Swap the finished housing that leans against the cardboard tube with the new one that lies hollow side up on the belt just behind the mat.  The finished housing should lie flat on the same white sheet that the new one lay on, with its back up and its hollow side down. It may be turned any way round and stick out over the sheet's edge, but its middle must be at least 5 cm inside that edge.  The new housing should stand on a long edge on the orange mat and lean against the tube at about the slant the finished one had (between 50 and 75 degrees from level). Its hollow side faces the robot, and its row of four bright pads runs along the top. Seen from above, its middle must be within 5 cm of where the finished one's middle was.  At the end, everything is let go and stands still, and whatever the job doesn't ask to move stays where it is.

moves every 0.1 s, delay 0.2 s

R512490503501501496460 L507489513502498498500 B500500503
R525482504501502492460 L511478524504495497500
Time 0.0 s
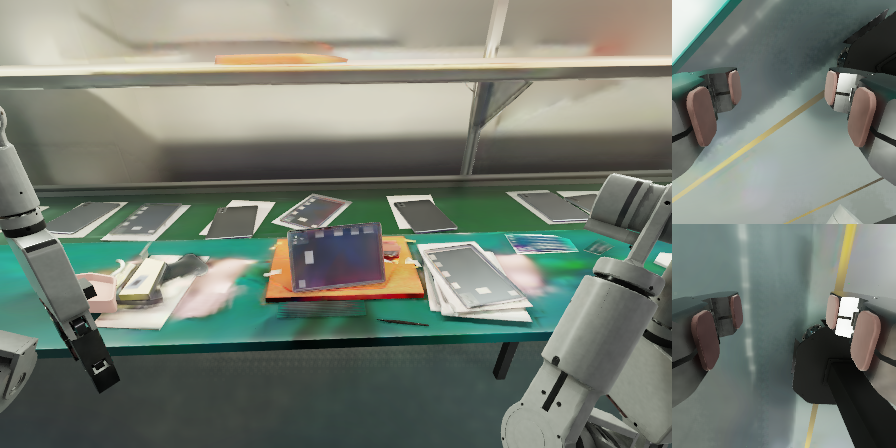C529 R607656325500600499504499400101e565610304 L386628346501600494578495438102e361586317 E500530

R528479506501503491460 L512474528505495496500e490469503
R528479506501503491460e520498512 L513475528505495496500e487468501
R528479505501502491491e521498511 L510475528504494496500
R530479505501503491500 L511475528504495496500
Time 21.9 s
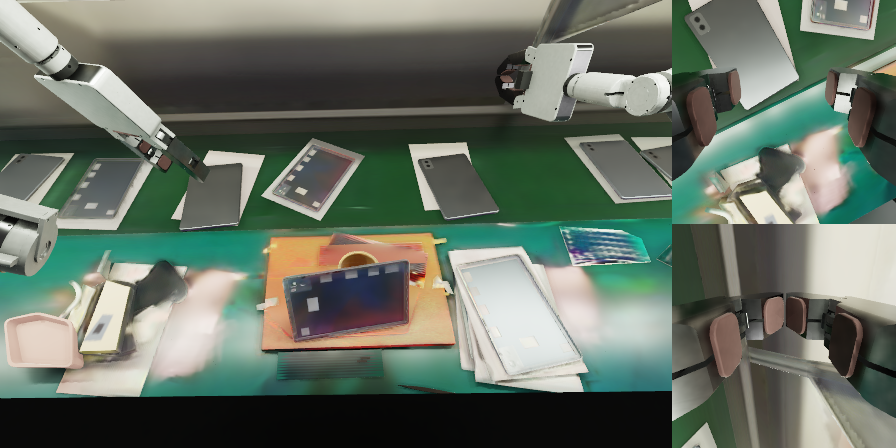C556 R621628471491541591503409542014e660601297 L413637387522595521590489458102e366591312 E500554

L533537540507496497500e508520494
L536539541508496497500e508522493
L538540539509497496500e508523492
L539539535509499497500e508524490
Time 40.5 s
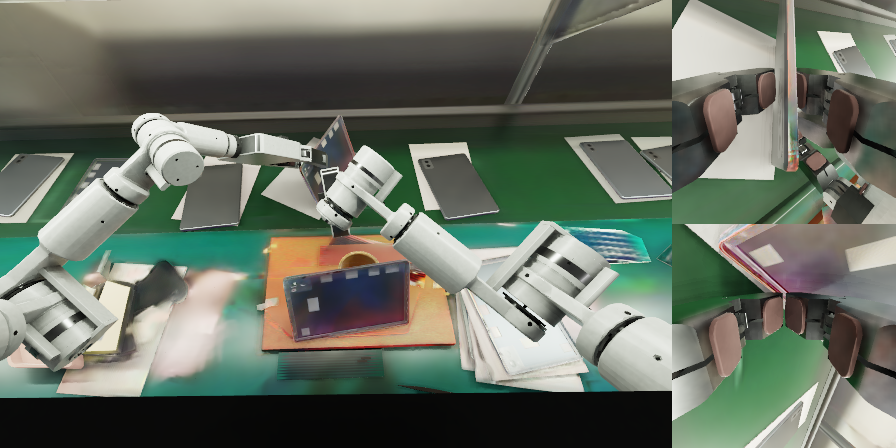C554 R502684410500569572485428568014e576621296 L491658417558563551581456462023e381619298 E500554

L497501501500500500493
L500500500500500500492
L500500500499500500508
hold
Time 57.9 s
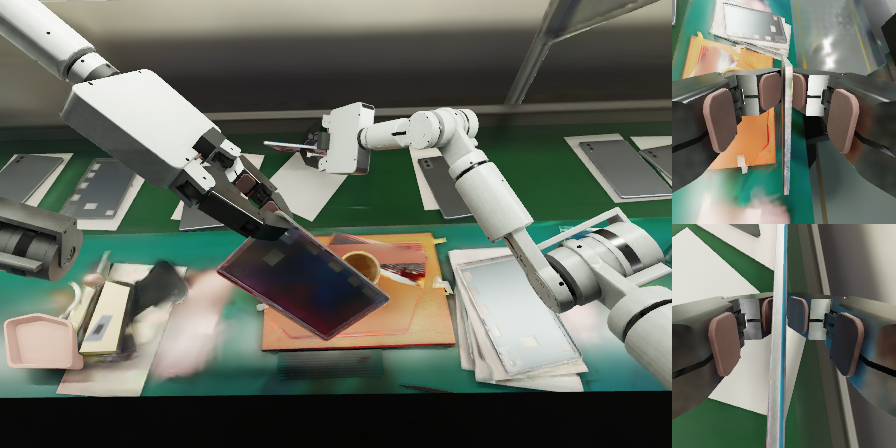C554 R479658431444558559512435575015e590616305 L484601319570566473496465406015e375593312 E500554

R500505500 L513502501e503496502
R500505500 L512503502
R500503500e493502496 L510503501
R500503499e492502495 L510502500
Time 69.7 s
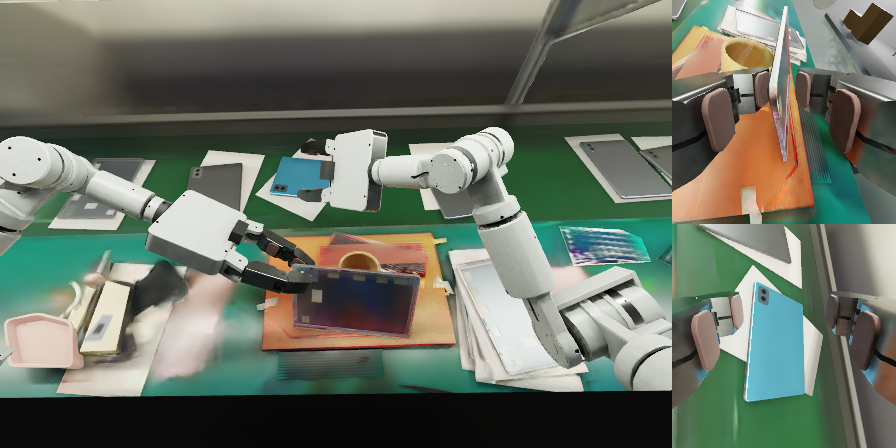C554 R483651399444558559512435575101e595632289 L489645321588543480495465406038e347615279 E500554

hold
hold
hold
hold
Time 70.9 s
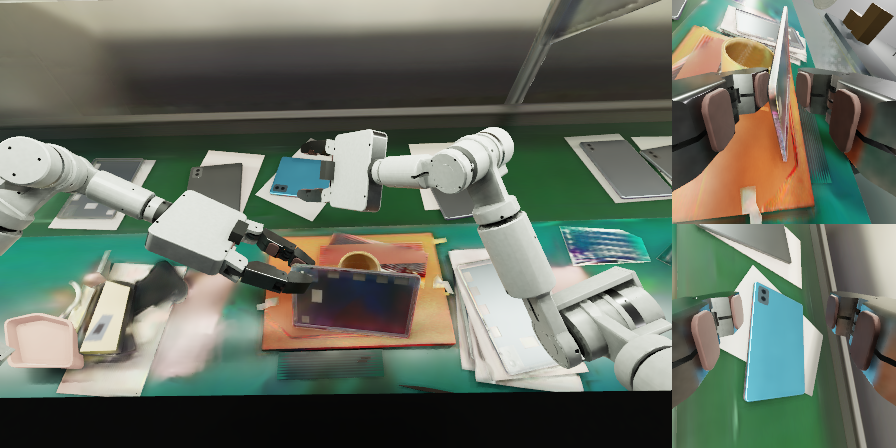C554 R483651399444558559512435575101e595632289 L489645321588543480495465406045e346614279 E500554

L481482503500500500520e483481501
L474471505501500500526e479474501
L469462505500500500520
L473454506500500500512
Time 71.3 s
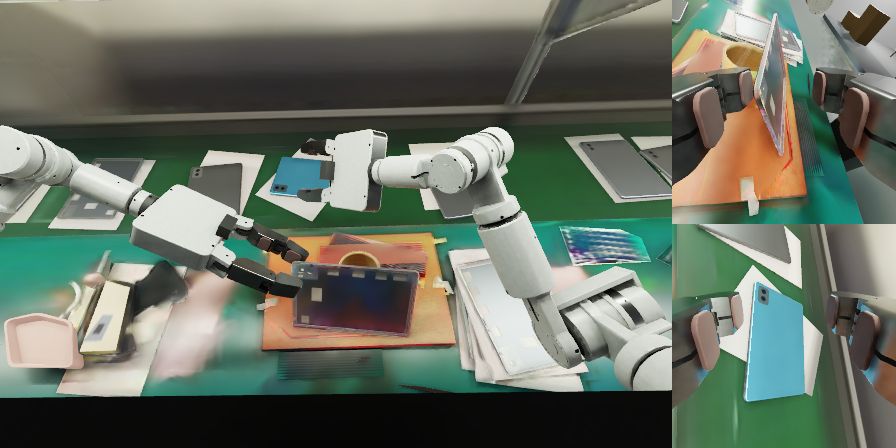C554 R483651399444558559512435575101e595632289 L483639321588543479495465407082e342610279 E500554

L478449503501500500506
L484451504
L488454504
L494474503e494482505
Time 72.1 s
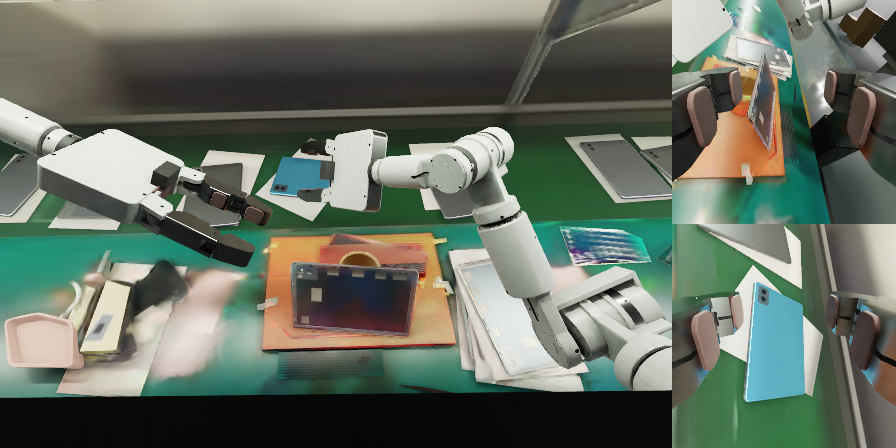C554 R483651399444558559512435575101e595632289 L470610323588543479495466406102e334593282 E500554

hold
hold
hold
hold
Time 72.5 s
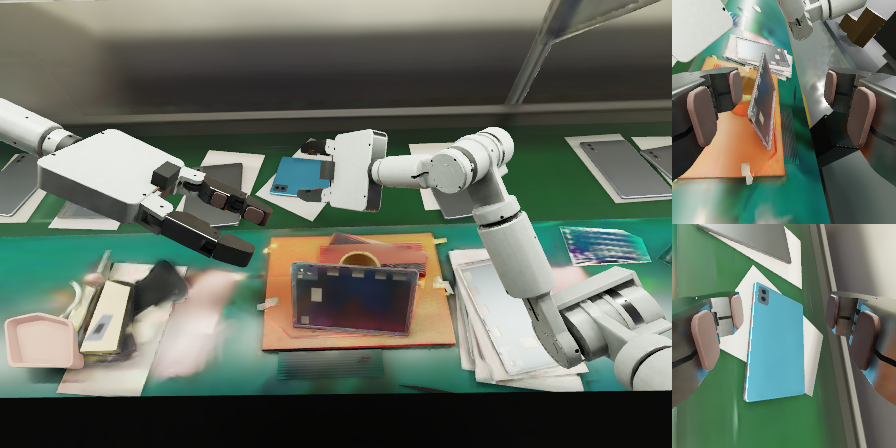C554 R483651399444558559512435575101e595632289 L470610323588543479495466406102e333593282 E500554

hold
hold
hold
hold
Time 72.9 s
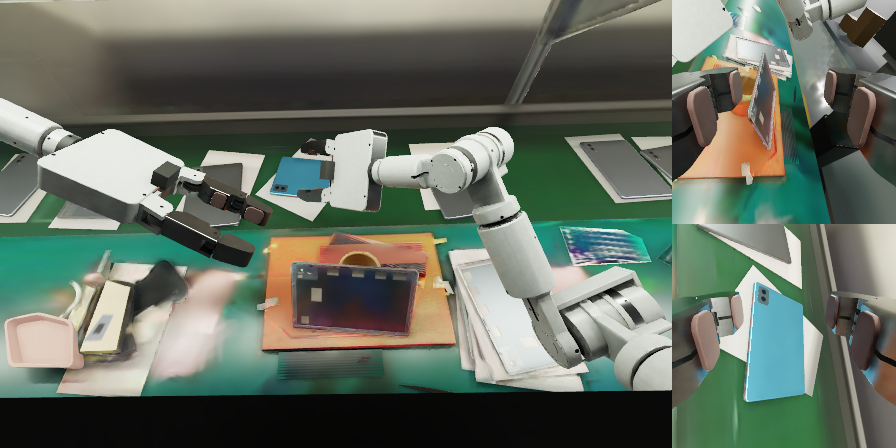C554 R483651399444558559512435575101e595632289 L470610323588543479495466406102e333593282 E500554

hold
hold
hold
hold
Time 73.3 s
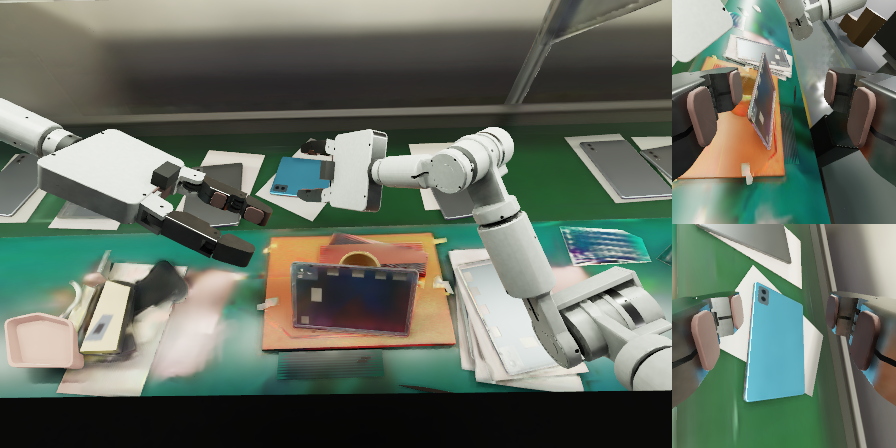C554 R483651399444558559512435575101e595632289 L470610323588543479495466406102e333593282 E500554

done
